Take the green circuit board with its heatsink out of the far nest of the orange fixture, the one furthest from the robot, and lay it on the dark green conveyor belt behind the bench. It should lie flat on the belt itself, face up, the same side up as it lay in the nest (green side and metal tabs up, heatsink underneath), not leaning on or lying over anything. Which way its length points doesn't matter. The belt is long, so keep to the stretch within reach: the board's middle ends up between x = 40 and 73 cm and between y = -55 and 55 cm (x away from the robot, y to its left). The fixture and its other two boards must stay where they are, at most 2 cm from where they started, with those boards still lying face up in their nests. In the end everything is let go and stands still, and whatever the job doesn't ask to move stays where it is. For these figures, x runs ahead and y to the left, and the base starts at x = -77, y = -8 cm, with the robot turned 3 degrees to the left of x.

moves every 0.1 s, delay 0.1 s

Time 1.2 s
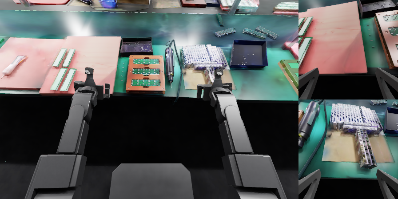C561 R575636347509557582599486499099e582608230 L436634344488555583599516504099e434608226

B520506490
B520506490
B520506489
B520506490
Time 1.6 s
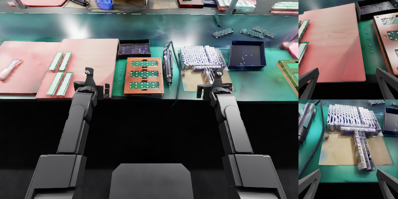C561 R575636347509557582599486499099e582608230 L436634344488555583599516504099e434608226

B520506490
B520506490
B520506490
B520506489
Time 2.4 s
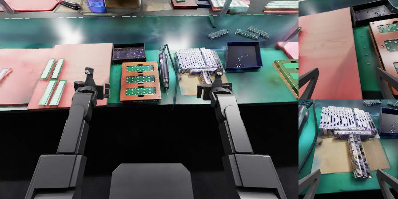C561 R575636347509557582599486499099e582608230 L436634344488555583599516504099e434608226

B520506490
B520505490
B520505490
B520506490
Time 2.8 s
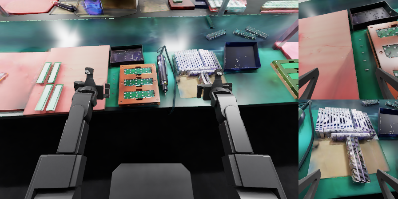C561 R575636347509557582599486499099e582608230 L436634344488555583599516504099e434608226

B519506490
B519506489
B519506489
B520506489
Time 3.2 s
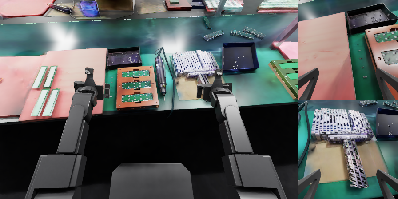C561 R575636347509557582599486499099e582608230 L436634344488555583599516504099e434608226

B520506490
B520506490
B520506490
B520506490
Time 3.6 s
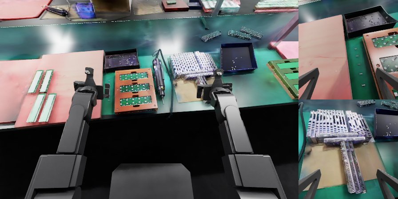C561 R575636347509557582599486499099e582608230 L436634344488555583599516504099e434608226

B520506489
B520506489
B520506490
B519506490
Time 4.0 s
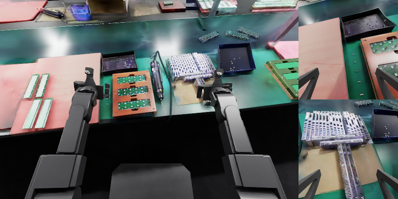C561 R575636347509557582599486499099e582608230 L436634344488555583599516504099e434608226

B519506490
B519506490
B520506489
B520506489
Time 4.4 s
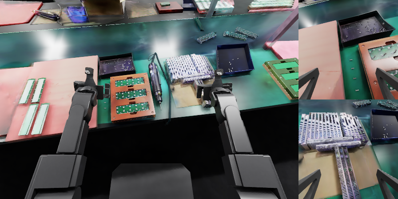C561 R575636347509557582599486499099e582608230 L436634344488555583599516504099e434608226

B520506490
B520506490
B520506490
B519506490
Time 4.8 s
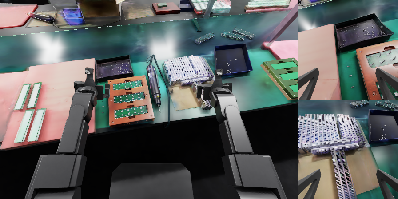C561 R575636347509557582599486499099e582608230 L436634344488555583599516504099e434608226

B519506489
B519506489
B520506489
B520506490
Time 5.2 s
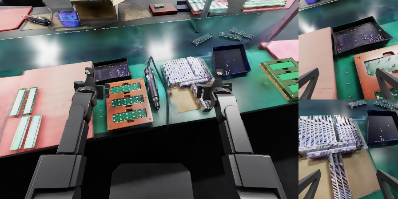C561 R575636347509557582599486499099e582608230 L436634344488555583599516504099e434608226

B520506490
B520506490
B520505490
B520505490
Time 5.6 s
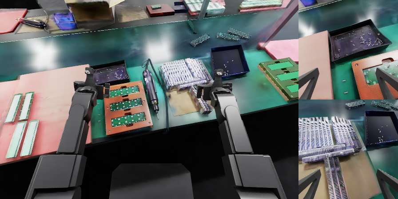C561 R575636347509557582599486499099e582608230 L436634344488555583599516504099e434608226

B520505490
B520505489
B520505489
B520504490
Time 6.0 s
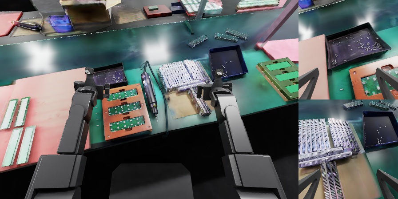C561 R575636347509557582599486499099e582608230 L436634344488555583599516504099e434608226

B520504490
B520504490
B520504489
B520504489
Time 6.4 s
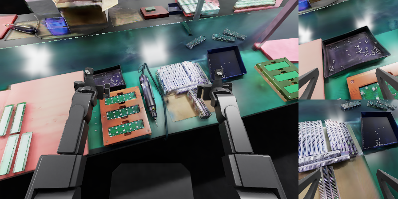C561 R575636347509557582599486499099e582608230 L436634344488555583599516504099e434608226

B520503490
B520503490
B521503490
B521503490
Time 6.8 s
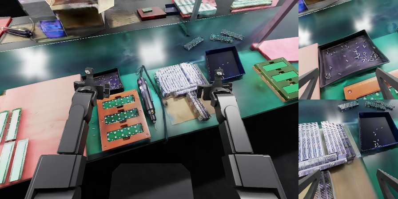C561 R575636347509557582599486499099e582608230 L436634344488555583599516504099e434608226

B521504489
B521504489
B520504489
B520504490
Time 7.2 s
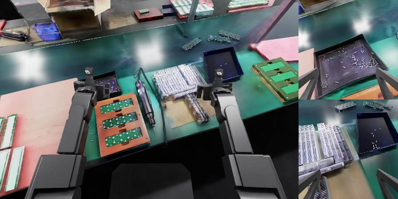C561 R575636347509557582599486499099e582608230 L436634343488555583599516504099e434608226

B520503490
B520503490
B521503490
B521504489
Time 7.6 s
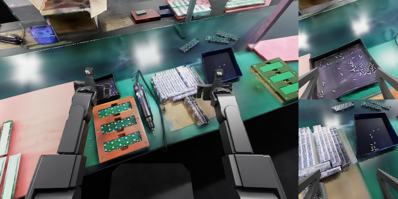C561 R575636347509557582599486499099e582608230 L436634344488555583599516504099e434608226

B521504489
B521504490
B520504490
B520503490
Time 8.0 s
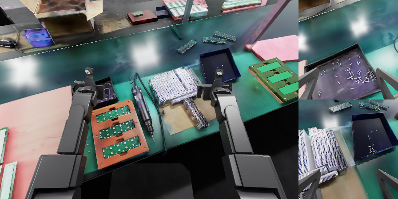C561 R575636347509557582599486499099e582608230 L436634344488555583599516504099e434608226

B520503490
B520503489
B521504489
B521504489
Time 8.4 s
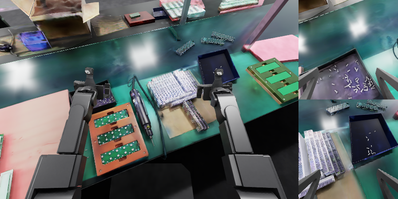C561 R575636347509557582599486499099e582608230 L436634344488555583599516504099e434608226

B521504490
B521504490
B520504490
B520504490
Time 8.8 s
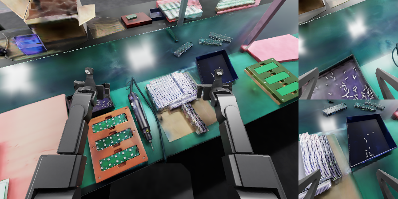C561 R575636347509557582599486499099e582608230 L436634344488555583599516504099e434608226

B520503489
B520503489
B521503489
B521504490
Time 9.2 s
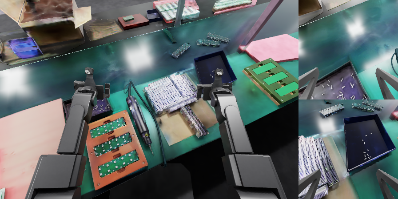C561 R575636347509557582599486499099e582608230 L436634344488555583599516504099e434608226

B521504490
B521504490
B521504490
B520504490
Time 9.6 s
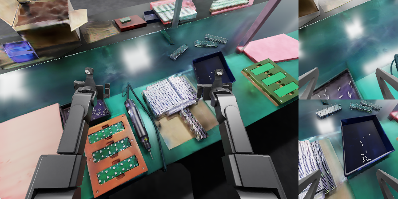C561 R575636347509557582599486499099e582608230 L436634344488555583599516504099e434608226

B520504490
B520504490
B520504489
B521503489
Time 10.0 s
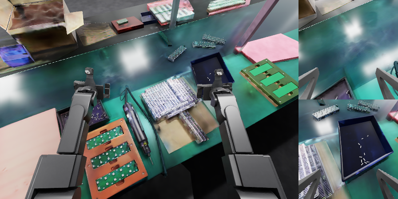C561 R575636347509557582599486499099e582608230 L436634344488555583599516504099e434608226

B521503489
B521503490
B521504490
B520504490
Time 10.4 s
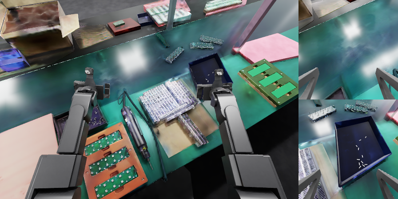C561 R575636347509557582599486499099e582608230 L436634344488555583599516504099e434608226

B520504490
B520504489
B521504490
B521504490
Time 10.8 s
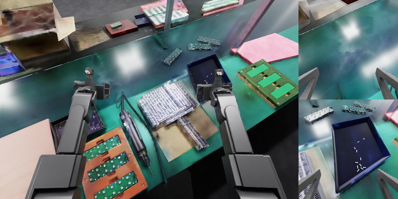C561 R575636347509557582599486499099e582608230 L436634344488555583599516504099e434608226

B521504490
B521504489
B516503492
B511502495
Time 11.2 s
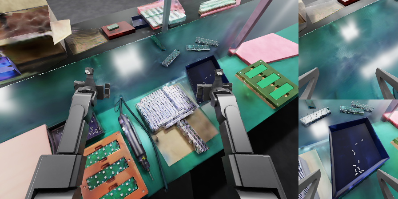C561 R575636347509557582599486499099e582608230 L436634344488555583599516504099e434608226

B506500498
hold
hold
hold
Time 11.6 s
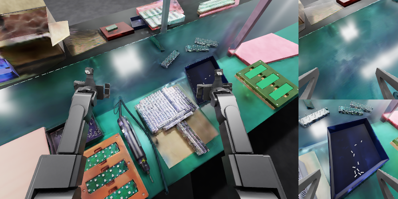C561 R575636347509557582599486499099e582608230 L436634343488555583599516504099e434608226

L502500492495505502489
L503501484489510504489
L501496476489512506483
L503496469489513506490
L508499462488513505484
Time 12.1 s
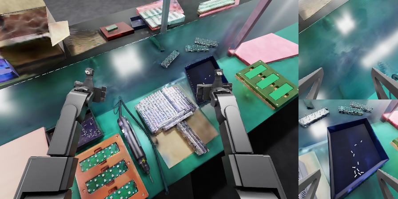C561 R575636347509557582599486499099e582608230 L437635337494567574597520490080e428606224

L507499461489512505490
L506497474494509503494
L507498473494508503490
L508500467491509503490
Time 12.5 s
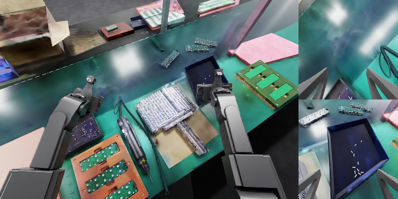C561 R575636347509557582599486499099e582608230 L438635325500577564594522473064e421603217

L508500466493509503494
L506501466493509504500
L509501464491510504500
L508500465492510503500
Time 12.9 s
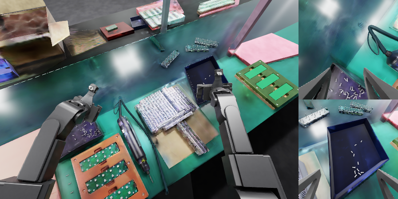C561 R575636347509557582599486499099e582608230 L441636312503585553589522460056e416600211

L508501464492510503500
L507503462491510504500
L508503464492509503500
L508503464492509503500
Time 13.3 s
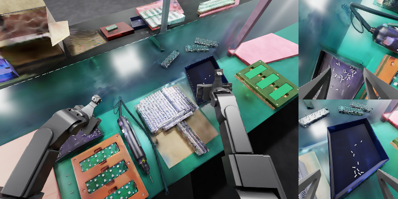C561 R575636347509557582599486499099e582608230 L443638298505591542583520447056e411597205

L509504462491510503500
L508503466492510503500
L507505465490510503500
L507506463489511503500
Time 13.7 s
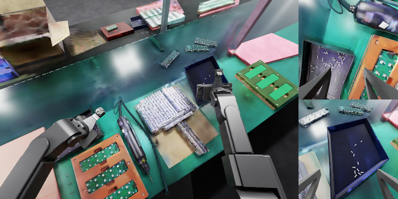C561 R575636347509557582599486499099e582608230 L445640287505595531576516437056e408593201

L506505471492509503500e485488498
L507507471491509503500e484488503
L506507471490511503500
L505505479492509502500
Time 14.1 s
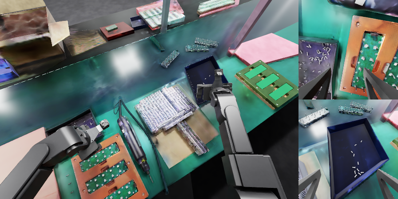C561 R575636347509557582599486499099e582608230 L447643274504599515565509425056e403589201

L504506482492508503500
L504508484491509503500
L503509485491509502500e486492520
L499506495496504502500e485490520
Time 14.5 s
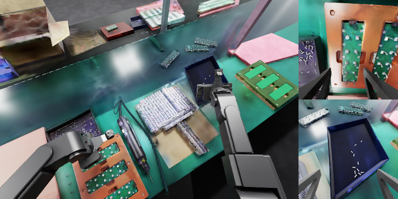C561 R575636347509557582599486499099e582608230 L450645265503600502556500417056e401588202

L494507501499502503500
L499509500
L500511500
L500510501e495497511
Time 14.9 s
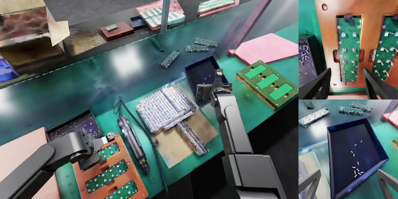C561 R575636347509557582599486499099e582608230 L449647264501600500553500415056e397585207

L501510501e494496513
L498509501
L496508501
L498505501
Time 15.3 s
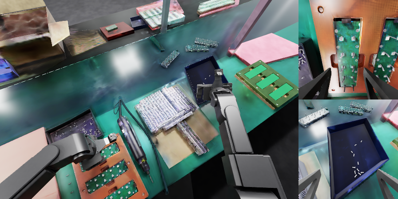C561 R575636347509557582599486499099e582608230 L450650264502600500553499415056e396585209

L499503501e498498506
L499502502
L497501501
L497501502
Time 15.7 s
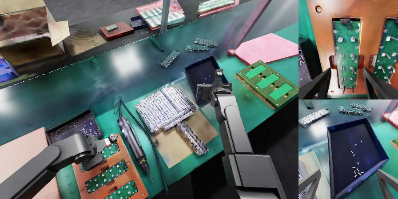C561 R575636347509557582599486499099e582608230 L451651264502600500553499415056e395585210

L497501502
L499501501
hold
hold
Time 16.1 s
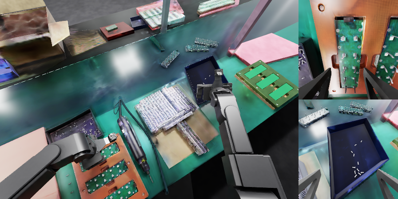C561 R575636347509557582599486499099e582608230 L450651265501600500553499415056e395585210

hold
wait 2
L500503500
L501506500
L501508499
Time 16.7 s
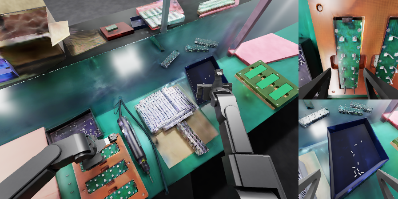C561 R575636347509557582599486499099e582608230 L450652264501600500553499415056e395585210

L502507500
L502507500e498499508
L503508500e498499509
L502508500
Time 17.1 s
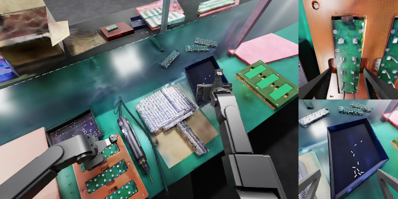C561 R575636347509557582599486499099e582608230 L451654264502600500554499416056e395585211

L498507500
L500507500
L501507501
L502508500
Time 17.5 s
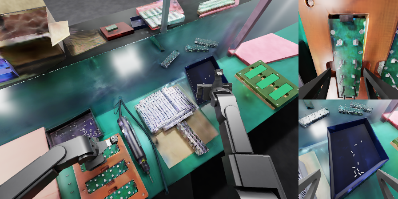C561 R575636347509557582599486499099e582608230 L450657264501600499553499416056e395585213

L501505501
L503505500
L505506501e501501506
L504505501500500500474e501501506
